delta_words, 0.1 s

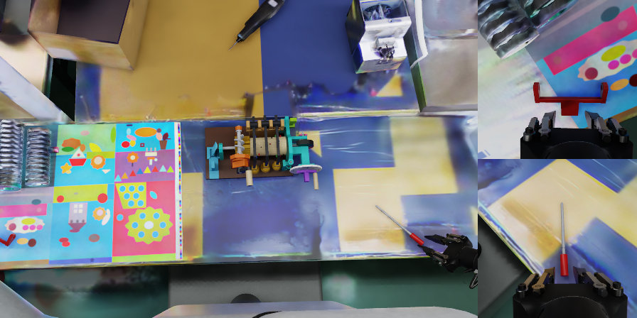R 488 1104 74, -35 88 32, 67 -1 74, 31. L -673 1103 83, -13 96 -26, 90 0 -44, 49. Camera 1135, 0 96 26, 100 0 0

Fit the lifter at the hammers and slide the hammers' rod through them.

R left 2 down 7 away 5 tipnear 1 open 1 L left 1 down 7 tipaway 0 open 1
